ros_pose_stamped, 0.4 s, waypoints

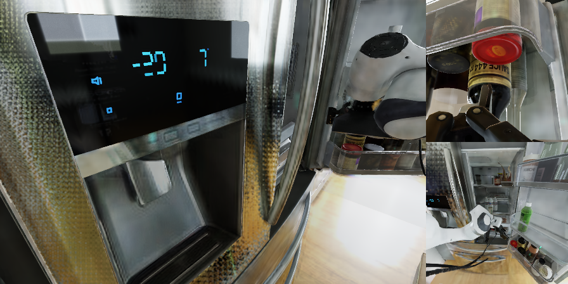R 437 -214 221, 20 -62 -76, 94 34 -2, 75. Camera 265 552 498, 66 -62 -43, -69 -72 -3
pose: {position: {x: 0.4373, y: -0.2138, z: 0.2206}, orientation: {x: 0.537, y: 0.769, z: -0.208, w: 0.277}}
gripper: {position: 0.0749}

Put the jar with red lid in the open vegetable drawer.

pose: {position: {x: 0.4335, y: -0.2729, z: 0.1735}, orientation: {x: 0.628, y: 0.673, z: -0.268, w: 0.284}}
gripper: {position: 0.0755}
